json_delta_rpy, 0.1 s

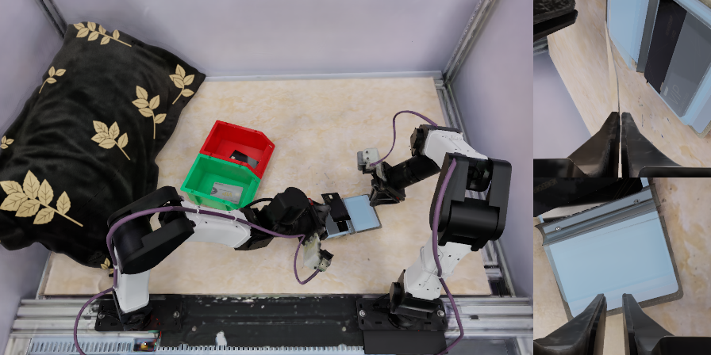R 274 -269 62, -6 70 -72, 99 -6 -14, 12. L 239 -148 75, 23 -81 -53, -20 49 -85, 1. Camera -161 -34 953, 49 4 -87, 0 -100 -4

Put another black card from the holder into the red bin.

{"right": {"position": {"x": -0.2, "y": 1.4, "z": 0.0}, "rotation": {"roll": 0.1, "pitch": 3.2, "yaw": -2.1}}, "left": {"position": {"x": 2.8, "y": 2.4, "z": 8.9}, "rotation": {"roll": 1.7, "pitch": 1.8, "yaw": 3.0}, "grip": 0.00}}
